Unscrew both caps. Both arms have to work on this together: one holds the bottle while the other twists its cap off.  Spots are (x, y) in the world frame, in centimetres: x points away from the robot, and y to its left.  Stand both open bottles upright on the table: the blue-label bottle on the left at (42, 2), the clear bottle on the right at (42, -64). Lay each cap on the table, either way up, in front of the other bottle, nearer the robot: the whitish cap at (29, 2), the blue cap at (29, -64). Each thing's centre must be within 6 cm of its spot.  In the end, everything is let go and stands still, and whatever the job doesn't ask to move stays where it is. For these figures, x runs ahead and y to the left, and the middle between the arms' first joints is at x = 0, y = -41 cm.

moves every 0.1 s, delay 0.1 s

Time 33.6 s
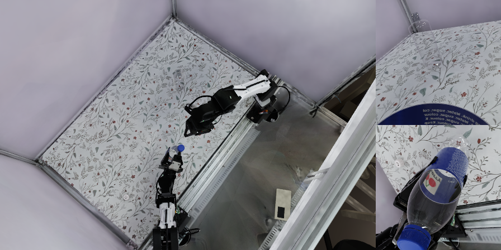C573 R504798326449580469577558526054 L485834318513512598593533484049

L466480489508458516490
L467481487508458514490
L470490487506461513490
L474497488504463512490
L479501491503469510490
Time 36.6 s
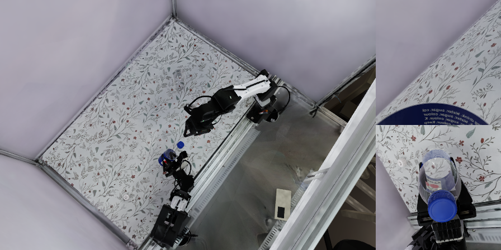C573 R502798325447579467575561525054 L475838314446506584568562539049

R476541482500500500500
R476546481501500499500
R479540484
R483531488501500500500
R488520492
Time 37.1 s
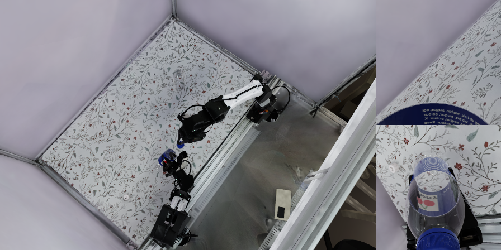C573 R495814320450581469577558526054 L475839314446506584568563539049

R492512494
R495509496
R497508498
R499508498
R499509499
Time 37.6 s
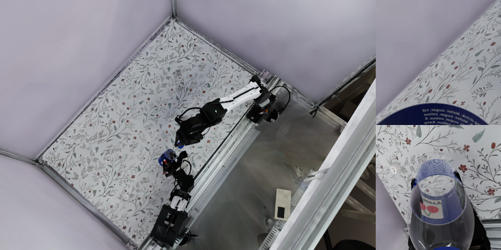C573 R493814319449580468576559526054 L475839314446506584567563539049

R500509499
R500509499
R500508499
R500504499
hold
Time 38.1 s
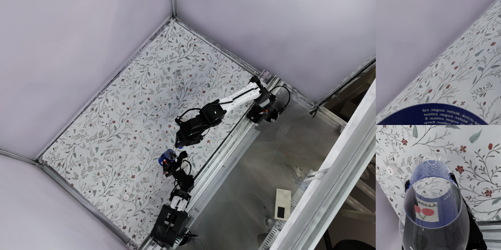C573 R493817319450580469577558526054 L475839314446506584567563539049

hold
hold
hold
hold
R500500501500500499492
R500500501500500499492
